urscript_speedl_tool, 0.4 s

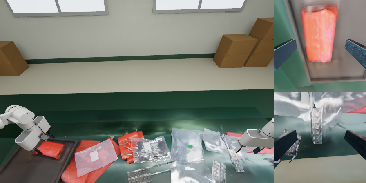R 617 763 339, 1 100 0, 100 0 -8, 94. L -567 769 387, 0 100 0, -19 0 -98, 94. Base. Camera 879, -1 66 75, 100 1 0

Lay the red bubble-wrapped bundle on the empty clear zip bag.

speedl(in_tool([0.000, 0.000, 0.000, 0.00, 0.00, 0.00]), a=5) # right
rq_move(0) # right
speedl(in_tool([-0.049, 0.003, 0.069, -0.02, -0.03, 0.03]), a=5) # left
rq_move(0) # left
set_base([0.000, 0.000, 0.000])
